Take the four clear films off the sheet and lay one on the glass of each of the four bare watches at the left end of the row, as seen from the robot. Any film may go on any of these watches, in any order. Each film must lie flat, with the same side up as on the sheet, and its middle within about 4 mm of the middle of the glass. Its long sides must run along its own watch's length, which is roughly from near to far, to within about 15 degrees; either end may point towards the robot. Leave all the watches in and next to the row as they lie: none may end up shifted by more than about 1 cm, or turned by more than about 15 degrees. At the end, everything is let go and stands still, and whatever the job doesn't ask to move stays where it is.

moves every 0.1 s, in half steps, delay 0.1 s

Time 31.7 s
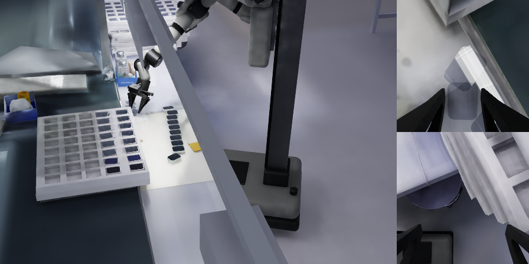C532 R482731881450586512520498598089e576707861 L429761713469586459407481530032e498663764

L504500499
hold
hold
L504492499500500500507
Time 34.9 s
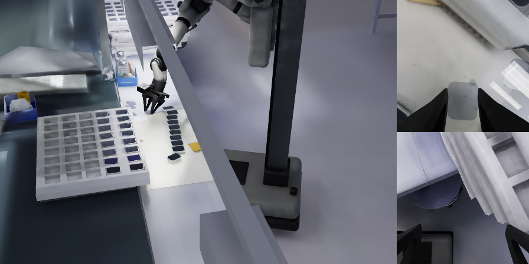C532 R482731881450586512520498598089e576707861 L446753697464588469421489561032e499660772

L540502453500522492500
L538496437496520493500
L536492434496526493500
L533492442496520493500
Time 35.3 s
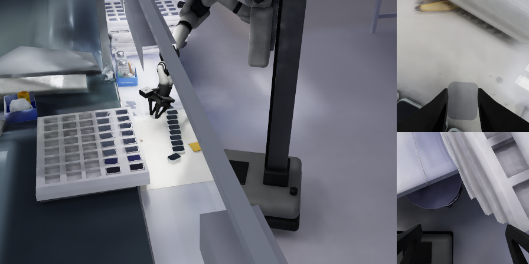C532 R482731881450586512520498598089e576707861 L453753689464591477434493575032e499664769

L539496439496520493500
L537494438497528495500
L535494440497522495500
L543496438496522491500
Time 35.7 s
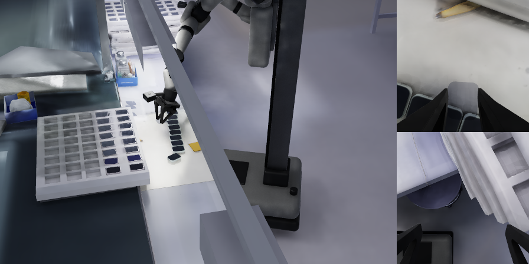C532 R482731881450586512520498598089e576707861 L460753679465592483447496585032e499668764

L539496441496528493500
L536498446495522493500
L541502451495516493500
L529504464497518495500
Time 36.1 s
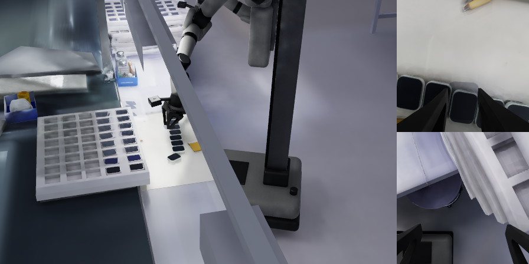C532 R482731881450586512520498598089e576707861 L468753670467594487462500592032e500674758

L528502466499516494500
L519498472497510496500
L510504480498508498500
L507510486498510498500
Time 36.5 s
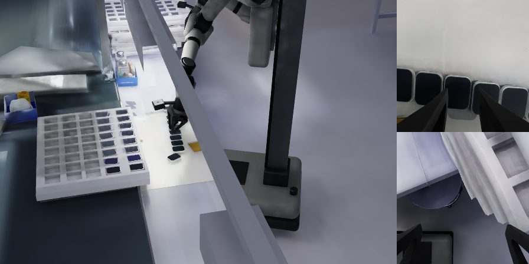C532 R482731881450586512520498598089e576707861 L472754665469594489470501595032e501677755

L511510486498508498500
L506506491
L501506494
L497506495
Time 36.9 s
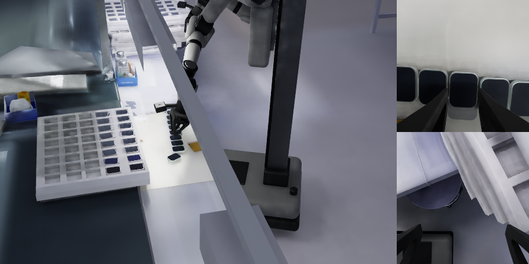C532 R482731881450586512520498598089e576707861 L474757664470595490474502596032e502679754

L498508492
L498506492
L498504490
L498502490
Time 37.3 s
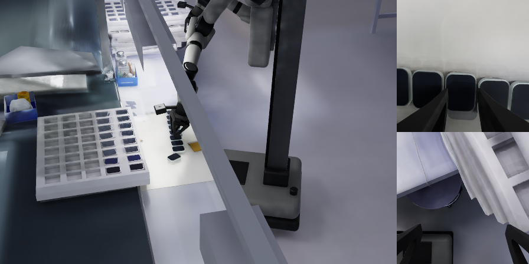C532 R482731881450586512520498598089e576707861 L474759665470595491474501597032e503680753

L496498491
L498498490
L496496491e506508499
L498496492
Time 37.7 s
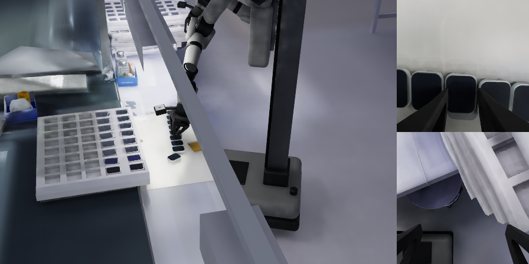C532 R482731881450586512520498598089e576707861 L474760664470595491474501597032e503680753

L499498496
L501498494
hold
hold
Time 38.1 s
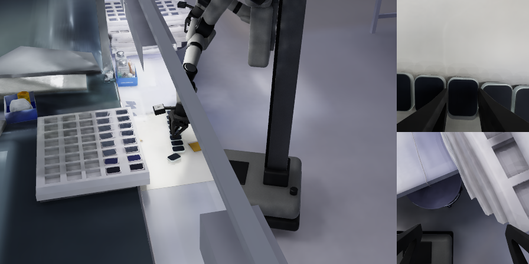C532 R482731881450586512520498598089e576707861 L473759664469595490475502597032e503681753

hold
hold
L500496498
L500496498
hold
L498496500
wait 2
L498502502
L498504502500496500500
hold
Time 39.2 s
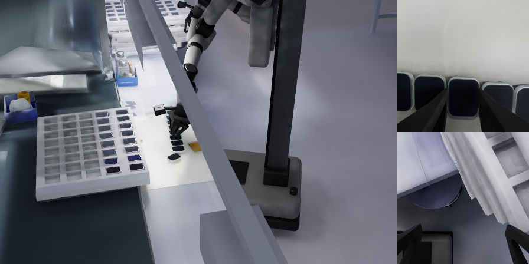C532 R482731881450586512520498598089e576707861 L474760663469595490474502597032e503681753

hold
hold
hold
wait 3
L500498500500500500514
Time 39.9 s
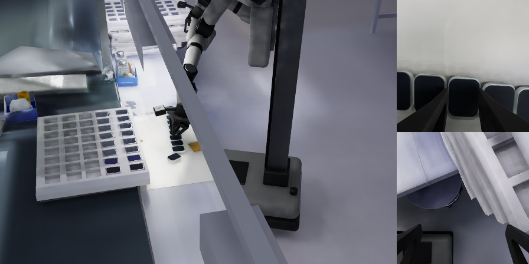C532 R482731881450586512520498598089e576707861 L474760663469595489473502596032e503681753

L500498500500500500505
hold
hold
hold
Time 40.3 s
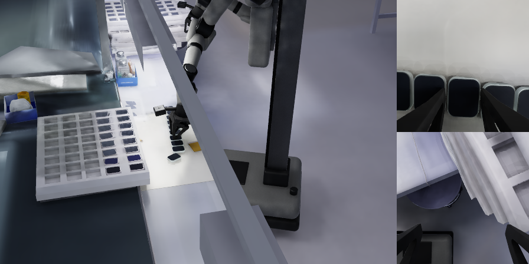C532 R482731881450586512520498598089e576707861 L474760663469595489473502596037e503681753

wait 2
L500490500
L500482500
L493472516502496502512
L483464530501494504512
L466474554503492505507
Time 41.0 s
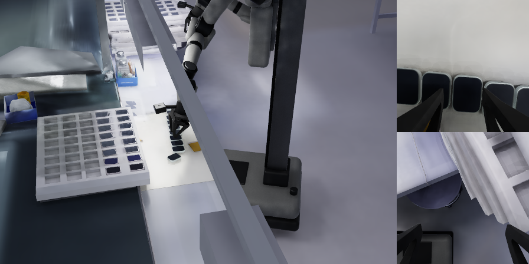C532 R482731881450586512520498598089e576707861 L473756663469594487471503596044e503680754

L458484567503490505500
L461486561503490505500
L459488559503490505500
L456488556502488508500
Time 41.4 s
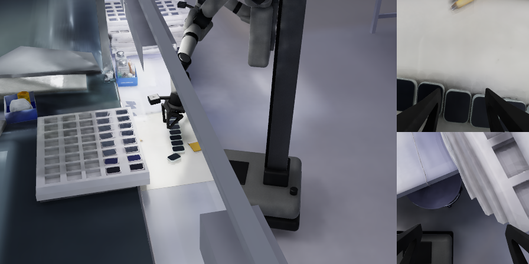C532 R482731881450586512520498598089e576707861 L466753674466593486464501593048e501674763

L454490556502490508500
L452492558502490508500
L450492557501488506500
L450494555503490505500
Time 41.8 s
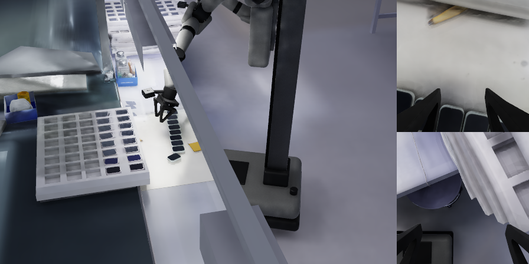C532 R482731881450586512520498598089e576707861 L457751683463591482456499590048e500669768

L446496556504492507500
L443492550500490508500
L445492550502492508500
L441494552502492508500
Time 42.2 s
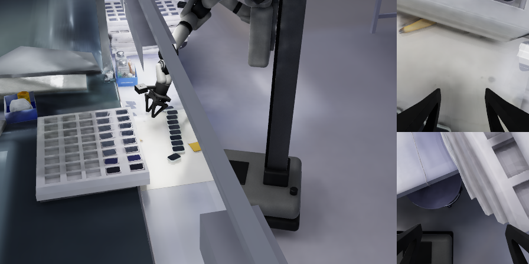C532 R482731881450586512520498598089e576707861 L447751693460589480449496586048e500665772

L442494546501490506500
L442494548501492506500
L448494537501492506500
L460496526501492504500
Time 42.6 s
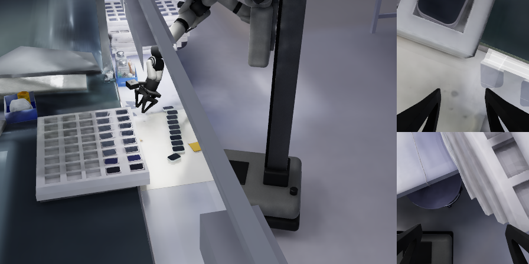C532 R482731881450586512520498598089e576707861 L436751702458588477443493582048e499663772

L467498521501496504500
L475494507499496504500
L486494501
L488500500
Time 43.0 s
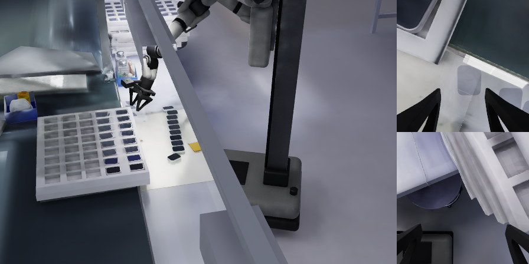C532 R482731881450586512520498598089e576707861 L431752707457587477440491579048e499663772

L488502500498496502500
L486504501
L488506502e495492487
L491504498498498502500e495492487
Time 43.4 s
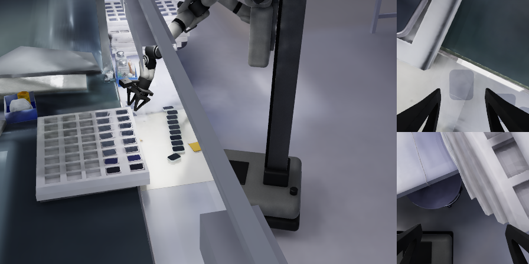C532 R482731881450586512520498598089e576707861 L428753708456587476439490578048e499663770

L499504494
L496502493
L497500495
hold
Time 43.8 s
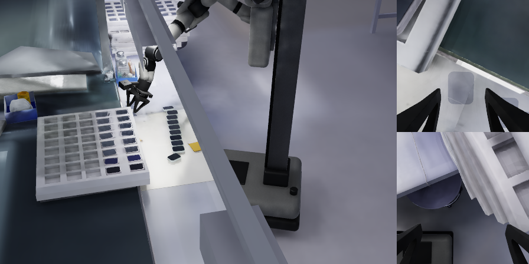C532 R482731881450586512520498598089e576707861 L427755708456586476438490578048e498663769

L500496498
L499496496
L499496496
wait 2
L500504498
L500512498500502502500
L502516498498504502500
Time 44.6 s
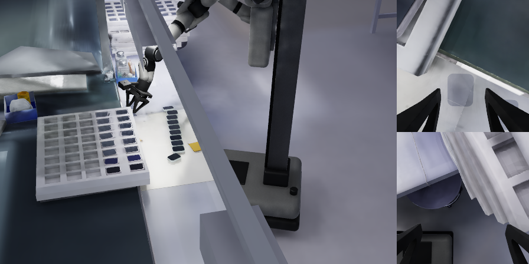C532 R482731881450586512520498598089e576707861 L427755707455586475438490578048e498663768

L504520497
L500518502501502504500
L498516502501502504500
L501512504
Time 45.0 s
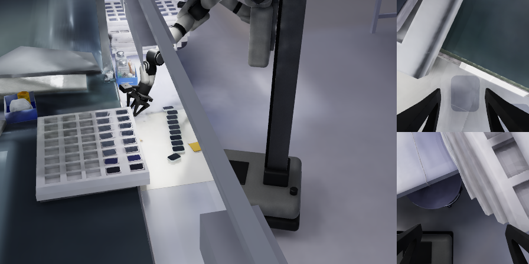C532 R482731881450586512520498598089e576707861 L427759706453584474439490579048e499666767

L501508504
L498504502
L498504502
L501506504
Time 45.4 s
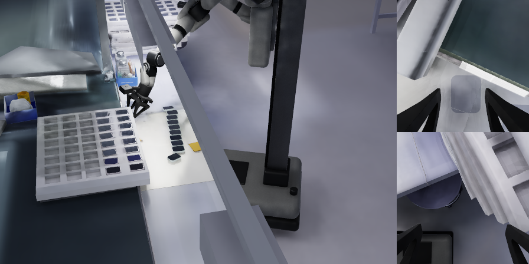C532 R482731881450586512520498598089e576707861 L427760706453584475439490579048e499666767

L503506505
L503506505
L503506505
L503506505502502500480
L503504505502502500480
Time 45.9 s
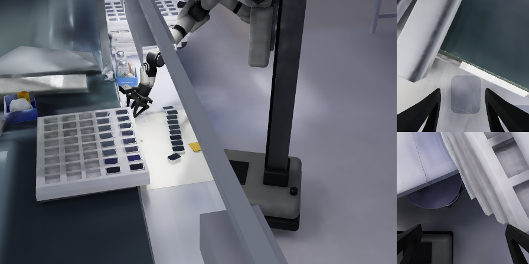C532 R482731881450586512520498598089e576707861 L426760706452584475440490579043e499667767

L507506503502500498490
L507504503
L504502501
L504502501
L506494501
L506486501
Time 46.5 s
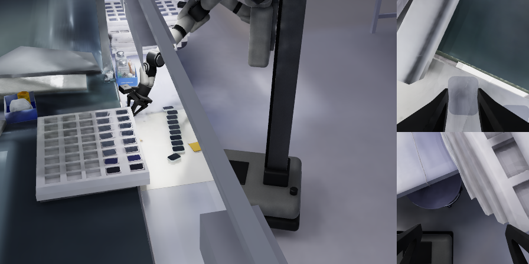C532 R482731881450586512520498598089e576707861 L426760706452584475440489579031e499666767

L509472502
L502458508
L492464512
L486476511
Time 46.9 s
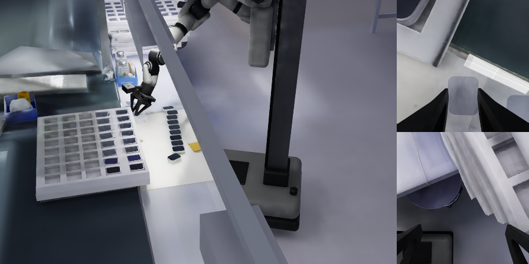C532 R482731881450586512520498598089e576707861 L430757705453585475439490579031e499665769

L491488508
L493490505
L493490505
L495492505
L495492503
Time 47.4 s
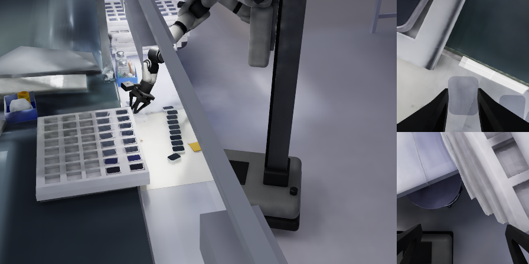C532 R482731881450586512520498598089e576707861 L429756706453585475440489579031e499664770

L496494501
L498494498
L500496498
L500496498
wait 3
L521496492498504498500
L542494484497508496500
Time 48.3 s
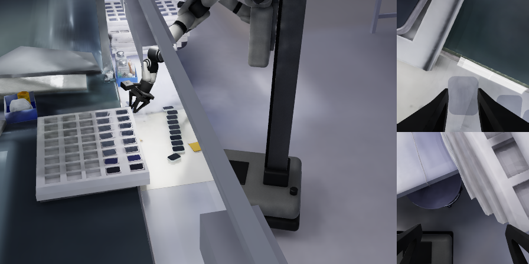C532 R482731881450586512520498598089e576707861 L429755706452584476441489580031e499664770

L555498469499510494500
L555500460501512494500
L556496452499510494500
L541504469499504494500
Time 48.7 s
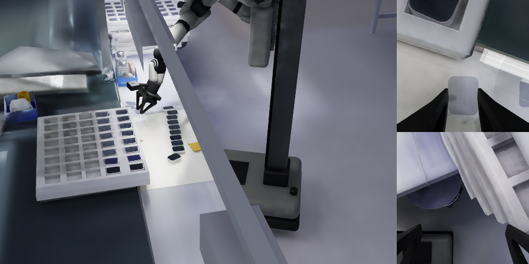C532 R482731881450586512520498598089e576707861 L438753700453586479447492584031e500664773

L536504466499506494500
L538500456499512494500
L552496435496512493500
L537496448495504495500
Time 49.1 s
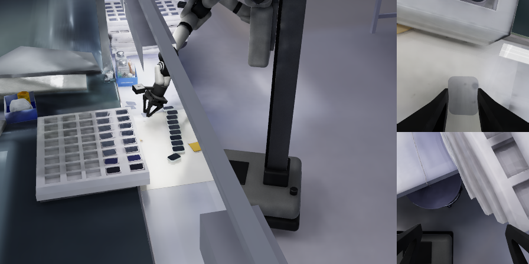C532 R482731881450586512520498598089e576707861 L446754694455588483453493588031e500666771

L531498453497504495500
L535498450499510494500e496506472
L548496433496512493500e497514464
L535496450497504495500
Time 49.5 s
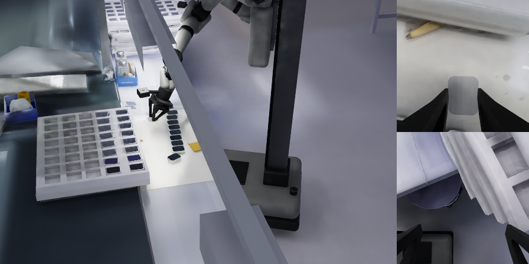C532 R482731881450586512520498598089e576707861 L452753684457589484459496591031e500668767

L531498453497506496500
L536498448497512495500
L548498433496512493500
L533496451497506495500
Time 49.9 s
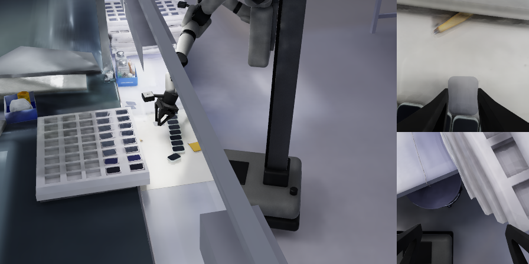C532 R482731881450586512521498598089e576707861 L459753676459590487465498594031e500671762

L533496451495506495500
L536498448497510495500
L550500435496512493500
L537498452497506495500
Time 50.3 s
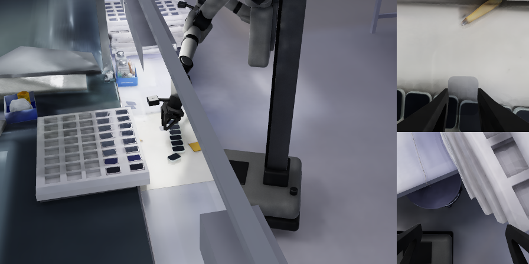C532 R482731881450586512521498598089e576707861 L466753666462591487471501596031e500675756

L529502464497506495500
L527508470499508494500
L532508465499508494500
L530504467497504496500
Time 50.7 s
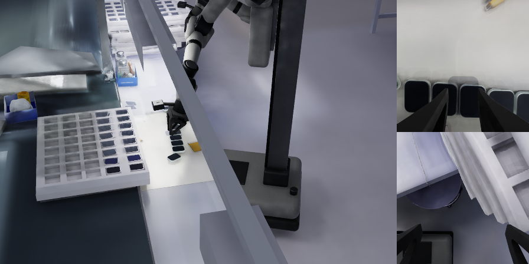C532 R482731881450586512520498598089e576707861 L472754659464593488476503597031e502679751

L520508478497504496500e513520485
L514514487500504498500
L514516489500504498500
L514510489
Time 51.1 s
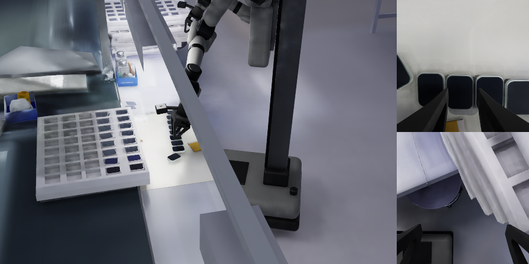C532 R482731881450586512520498598089e576707861 L476756655466593488479505598031e504682748

L507508493
L501510496
L501512496
L503510495
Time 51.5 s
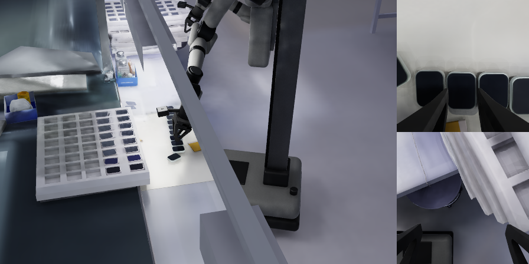C532 R482731881450586512520498598089e576707861 L476758655466594489480504598031e505683747

L503506493
L503504493
L503502493
L502502491
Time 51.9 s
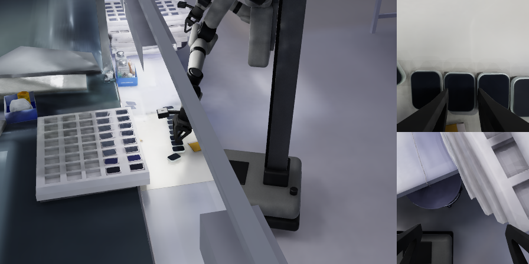C532 R482731881450586512520498598089e576707861 L477759655467594490480504598031e505684747

L502500491
L503500493
L501498494
L501498494
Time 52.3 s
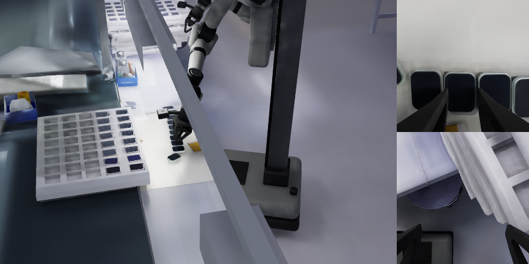C532 R482731881450586512520498598089e576707861 L477760655466594489480504598031e505684746

L501498496
hold
hold
hold
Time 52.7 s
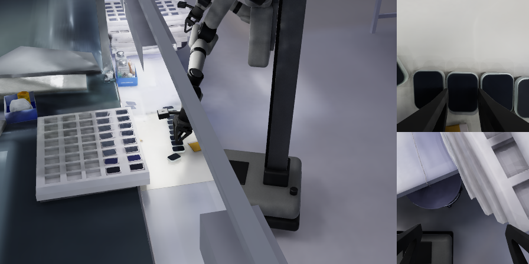C532 R482731881450586512520498598089e576707861 L477760654466593489479504598031e505684746

L500498500500500500505
L500498500500500500505
hold
hold
hold
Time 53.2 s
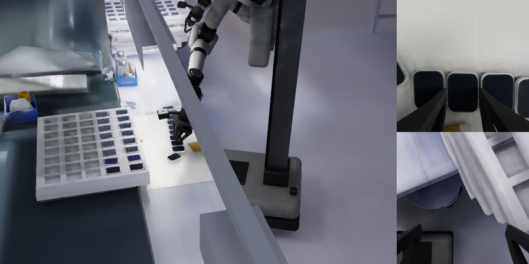C532 R482731881450586512520498598089e576707861 L477760654466593489479504598035e505684746

hold
L500490500
L500482500
L489472516500498502509
L478464533503494504509
L459474559505492505505
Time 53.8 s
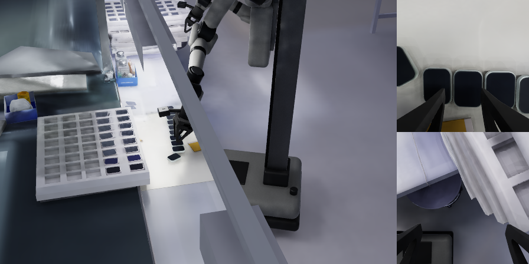C532 R482731881450586512520498598089e576707861 L477756654466593486478507597040e505683748

L453486571505490505500
L453492572505490505500
L469492549503494504500
L470492545503492504500
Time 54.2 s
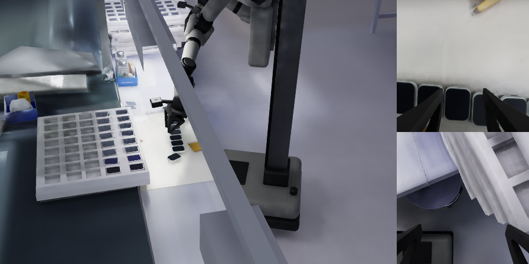C532 R482731881450586512520498598089e576707861 L467753666463592487472503596042e502677757

L465492552503488504500
L452492567503490505500
L461494552503494505500e501484535
L465494548503494504500e502486530
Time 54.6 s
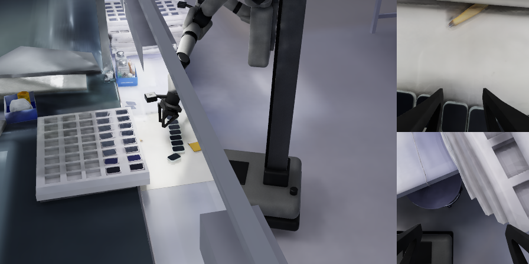C532 R482731881450586512520498598089e576707861 L461752675461591485466501594042e500673763

L463494550501490504500
L456494566503490505500
L461492553503494505500
L463494548503494504500
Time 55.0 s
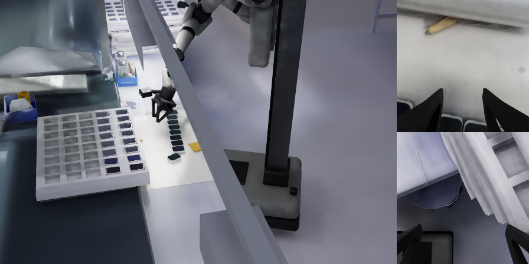C532 R482731881450586512520498598089e576707861 L454751683460590482460501591042e501670769

L460496555503490504500
L449494569504490507500
L458492555503496505500
L463494550503496504500
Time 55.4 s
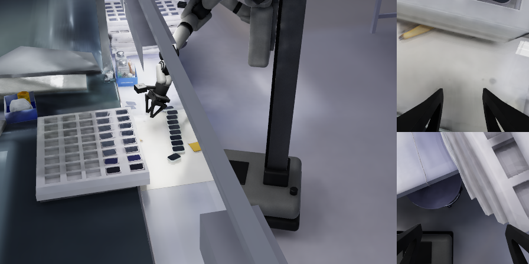C532 R482731881450586512520498598089e576707861 L447752692459589480453499589042e501666772

L460494553503492504500
L448492565503490505500
L460492553503496505500
L463494550503496505500e497472507
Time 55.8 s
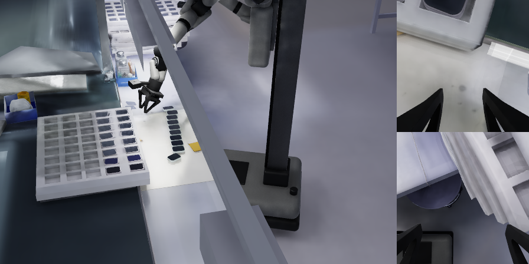C532 R482731881450586512520498598089e576707861 L438751703457588478449496586042e501663775

L460496553501490506500e496472503
L445492562502490508500
L459486541501496506500
L469492539503498504500
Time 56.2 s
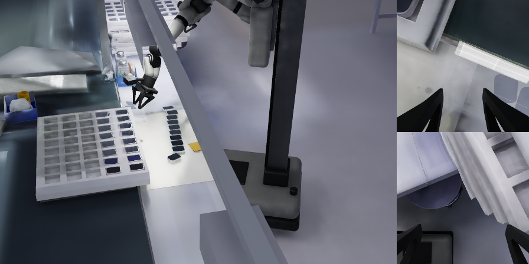C532 R482731881450586512520498598089e576707861 L432752711456587476443494582042e500660776

L473496536500494502500
L467496539501496504500
L471494530501496504500
L485494517e494482491
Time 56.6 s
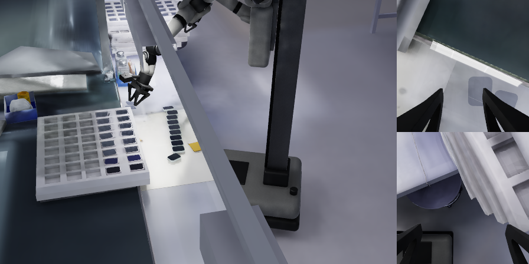C532 R482731881450586512520498598089e576707861 L427753718456586475440493579042e500659776

L486498513e494484489
L488498502498498502500
L486498503498498502500
L489502508500498502500
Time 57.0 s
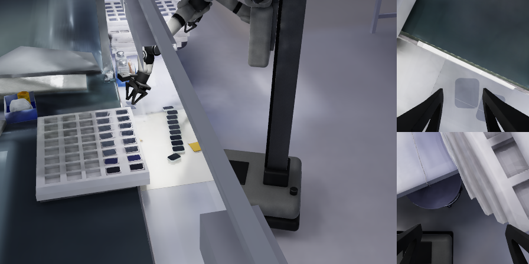C532 R482731881450586512520498598089e576707861 L424753721455586474439492579042e499658774

L492506510500498502500
L496504503
L498504500e495492487
L498506498e495492485
